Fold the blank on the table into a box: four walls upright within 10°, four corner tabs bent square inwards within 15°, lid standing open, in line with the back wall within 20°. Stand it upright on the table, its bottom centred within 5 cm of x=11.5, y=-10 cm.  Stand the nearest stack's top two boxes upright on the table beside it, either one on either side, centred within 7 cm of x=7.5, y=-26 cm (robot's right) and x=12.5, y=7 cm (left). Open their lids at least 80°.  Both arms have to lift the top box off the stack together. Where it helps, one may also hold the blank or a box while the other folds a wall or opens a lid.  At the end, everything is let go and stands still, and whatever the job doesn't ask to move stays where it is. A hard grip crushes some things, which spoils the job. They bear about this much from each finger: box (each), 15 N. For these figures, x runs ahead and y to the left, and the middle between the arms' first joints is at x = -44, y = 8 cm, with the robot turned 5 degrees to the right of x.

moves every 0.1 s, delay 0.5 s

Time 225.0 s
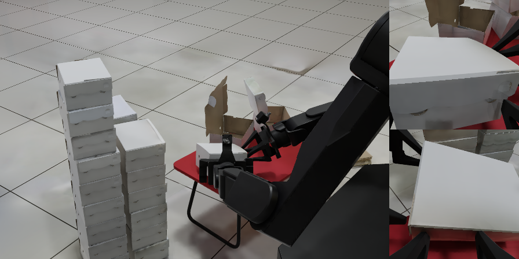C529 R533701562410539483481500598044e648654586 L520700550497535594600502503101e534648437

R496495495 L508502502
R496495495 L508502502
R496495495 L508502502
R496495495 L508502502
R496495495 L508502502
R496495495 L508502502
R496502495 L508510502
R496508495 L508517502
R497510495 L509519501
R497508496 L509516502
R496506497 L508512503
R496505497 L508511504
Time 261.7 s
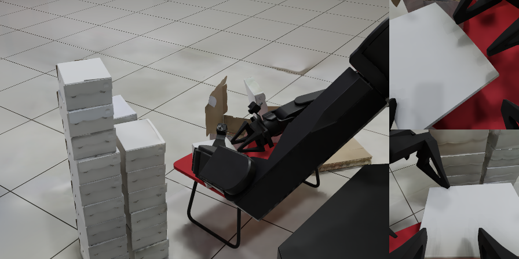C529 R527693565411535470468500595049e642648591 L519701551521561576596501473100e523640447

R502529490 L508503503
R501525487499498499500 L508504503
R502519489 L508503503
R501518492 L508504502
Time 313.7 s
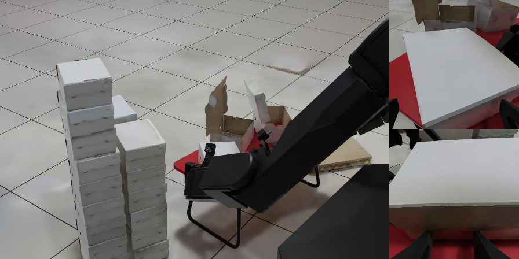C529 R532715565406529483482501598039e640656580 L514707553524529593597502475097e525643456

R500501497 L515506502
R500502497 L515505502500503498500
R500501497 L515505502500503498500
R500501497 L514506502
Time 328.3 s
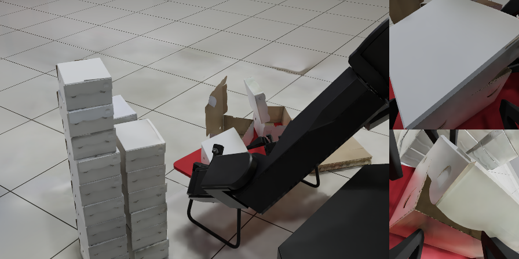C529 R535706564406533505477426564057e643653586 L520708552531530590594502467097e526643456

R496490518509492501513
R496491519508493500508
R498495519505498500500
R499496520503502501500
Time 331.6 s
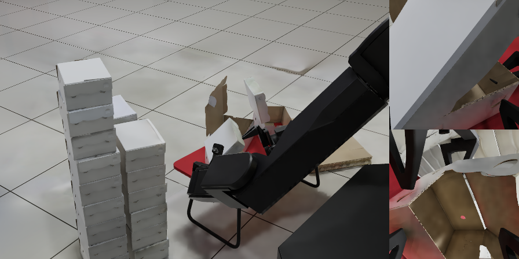C529 R532700562406532490467413536090e638646593 L520707553531529591594502467097e526643456

R499500510
R499500510
R499499510
R499499510
R495500512501500500500 L499501502499498500500
R492500514501498500500 L496501504499496500500
R489500516502497499500 L495499505501496499500
R490502514501498499500 L496499505501496499500
R490502510500498499500 L496500506500495500500
R490503505499498499500 L496500506501495500500
R492504502499498499500 L497497507502497499500
R493504501499498499500 L497497508501497499500
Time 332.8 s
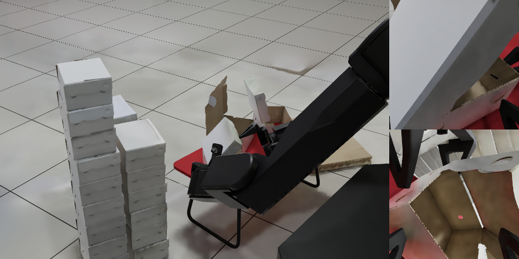C529 R530699563406531487466412533090e637645594 L518708553528531591595502470097e526643455

R492504501499497499500 L496498508501496500500
R491504501 L495498508501496500500
R494505499 L497498506
R497504496 L500497506
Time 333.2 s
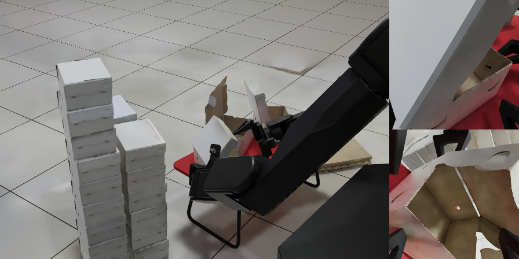C529 R527699568407532483464412531090e634642595 L516708553523531592597502475097e527644455

R499504494 L500497506
R499504494 L500497506
R499504494 L500497505
R499503494 L500497505
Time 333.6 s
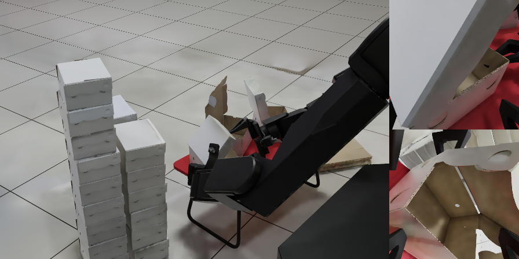C529 R525699570407532480463412529090e632641595 L515708554520531593598502479097e527645455

R499503494 L500498505
R499502495 L501498504
R500502495 L501499503
R500501495 L501499502
R500501495 L501499502
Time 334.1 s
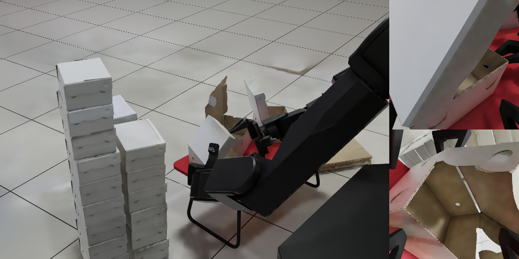C529 R525699570407532481463412530090e632641595 L515708554519531593598502479097e527645455

R500501495 L501499502
R500501495 L501499502
R500501495 L501499502
R500501495 L501499502
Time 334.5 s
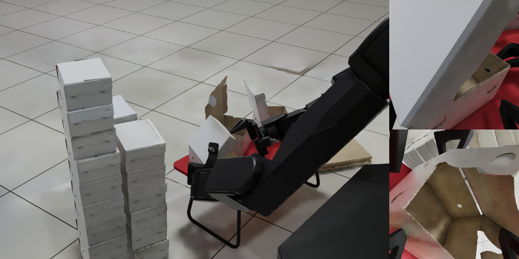C529 R525700570407533481463412530090e631641595 L514708555519531593598502480097e527645455

R500501495 L501500502
R500501495 L501499502
R500501495 L501499502
R500501495 L497499500
R500501495 L492499497
R501501496 L488499495
R501501497 L484499494
R502502499 L486501495
R502502500 L488503495
R506503502496493499495 L495499482499496502500
R509504505493486497495 L500496469499493502500
R511507518493489495492 L507491457501493501500
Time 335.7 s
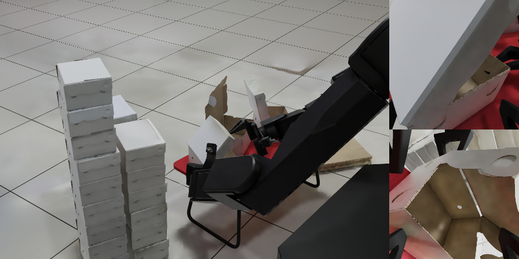C529 R524700569407532480463412530090e631641595 L514707554520528594598500479097e527645455

R510505530494492494493 L504493451499492502500
R509502527492500492492 L506487478500490503495
R509503527491509490492 L508481503502487503495
R513502521490510490492 L509478516503486503492
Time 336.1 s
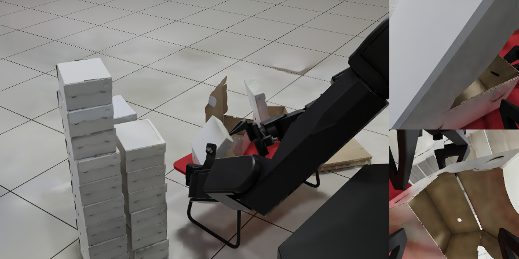C529 R525699564410530469461414533087e630641595 L514707554518529594598501482097e528645453

R513500515490509491492 L512479520503487502492
R512501509493505494492 L510484513503493501492
R509502501493503495492 L510487511503495501492
R506503495492502495492 L506488512502493501492
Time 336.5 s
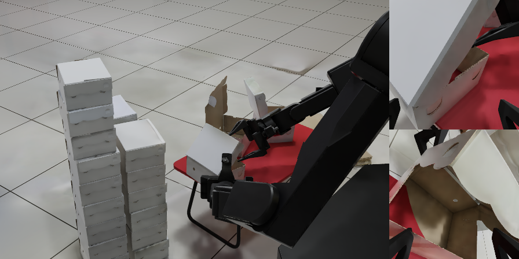C529 R526698567415530457452423542075e629638597 L522708542506531595600499493094e536649436

R506502494493502496492 L509487514503494501492
R506502493494501496494 L513487514503497501492
R506502489495499497500 L511486513503499500492
R504499485490500496500 L507486511503500501492
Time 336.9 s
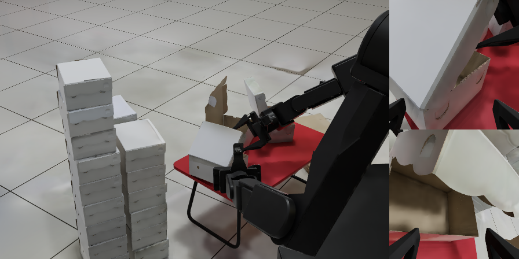C529 R527697575413534465451433556062e633637600 L526703547490530595600501510082e543655434

R503499483485502494500 L503486510504501501492e504503504
R502499482484503494500 L504487509504502501492
R503501480483503493500 L501486509503501501492
R504503478482502492495 L497486508503501502492
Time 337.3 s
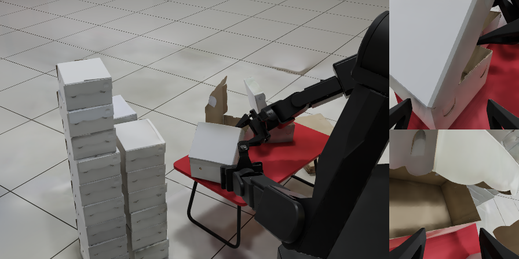C529 R528696578412536468452440564051e635637600 L528703549481531593598501519071e548658434

R504504477483502492495 L496485508504501502492
R503504478484503492494 L495486508503501503492
R503505478483503492500 L494487507503500503492
R504505478483502492500 L494487507503500502492
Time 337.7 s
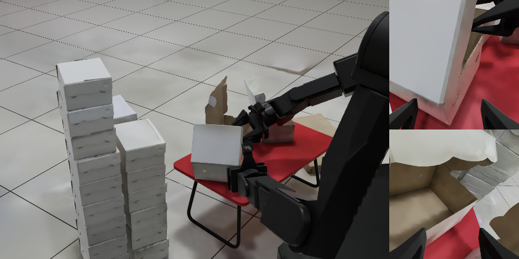C529 R527694580412536470456456578051e636637600 L531704549482532593598500519059e551659434

R504506479484502492500 L494489506502500502492
R506509478490499494500e503513490 L495492505501500501492
R507512476495496497500e502511490 L496494503501500501492
R507514476497495498500 L496494503502500501492
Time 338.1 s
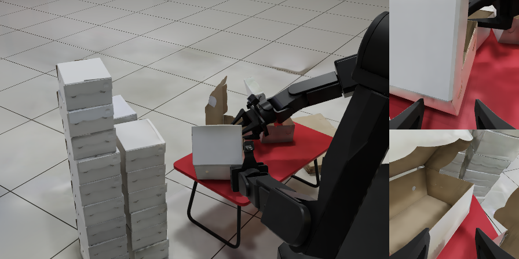C529 R526692581412538471462480590043e637638599 L532704550483531594598500518047e551659434

R508515476498495497500 L496493503502500501492
R508516476499495496500 L496494503501500501494
R508516476499495497500 L496494503
R508515475498495497500 L496494503
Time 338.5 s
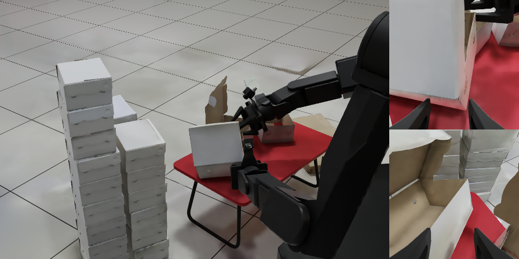C529 R525690581412538472468497595041e638640598 L531702551482530594598500518034e551659435

R508515475498495497500 L496494503
R508515475498494497500 L496494503
R508515475498494497500 L496494503
R508515476498495497500 L496494503
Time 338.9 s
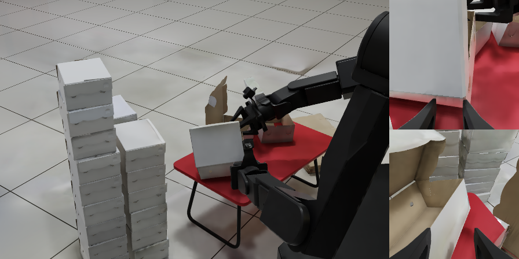C529 R525690581412538472469497595041e638641598 L531702551483530594598500518025e551659435

R508516476498495497500 L496494503
R508515475499495497500 L496494503
R500500500500500500500 L500500500500500500500
hold
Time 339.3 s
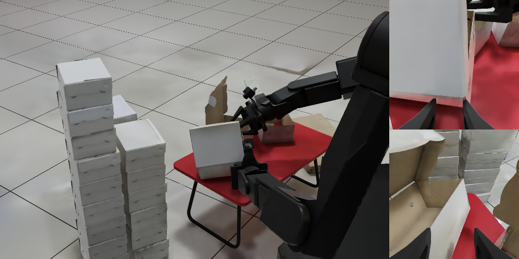C529 R525690581412537472469497595041e638641598 L531702551483530594598500518025e551659435

R502502498
R503505495 L496503497
R503506494 L495504496
R503506494 L495504496
R505508494500503498500 L492504495498503501500
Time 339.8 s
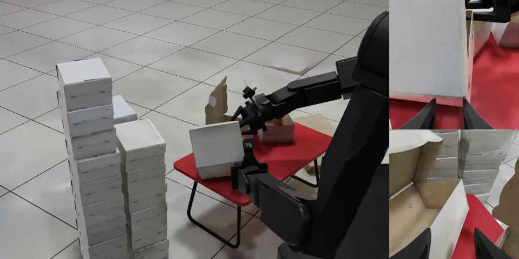C529 R524689582411537473470497595041e638641598 L532702551483530594598500518025e551659435

R506509494499508499500 L488505493498508501500
R509510488496510500500 L481507491497510503500
R511512485495509500500 L477509489496509504500
R509511485495508501500 L480509491496509504500
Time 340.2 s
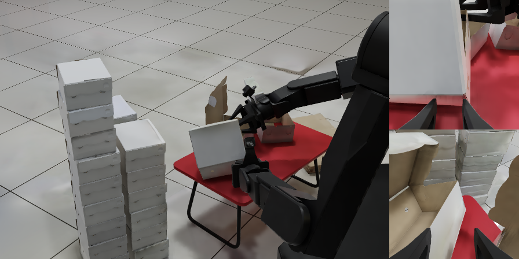C529 R524689582411536473470497595041e638641597 L533701552483529594598500517024e550659435

R506508486495508502500 L483509491496509504500
R506508486495509502500 L483510491497509504500
R506510485495508502500 L484511491497509504500
R506510484495508503500 L484512491496509505500
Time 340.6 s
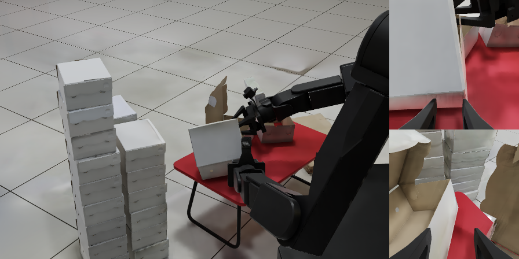C529 R525691584408536485483497599041e641645595 L531701552495529596600501505024e545656436

R506510485495508503500 L485511491496508505500
R506510484494507503500 L485511491497508504500
R506511485495507502500 L486511492497508504500
R505511486495507503500 L485512493497508505500
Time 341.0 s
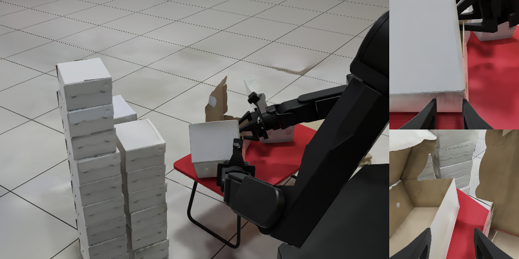C529 R528694584406534498498502600041e645650590 L528702550508529595599505490024e537651438

R505510485495506504500 L486511493497507505500
R505513486495506503500 L487512493497507504500
R506516487495507502500 L490511494498507504500
R507519489495507502500 L490511496498506504500
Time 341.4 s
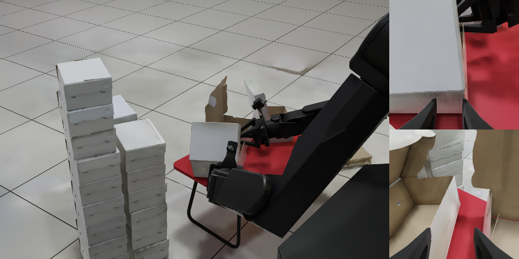C529 R530697583405531509512507599041e648656583 L525704549520531593596510475024e531647442

R508519491496506502500 L493511497498507504500
R509521493496506501500 L496511500499507504500
R510521495496506501500 L497511501499506504500
R508518495497504500500 L500510500499503502500
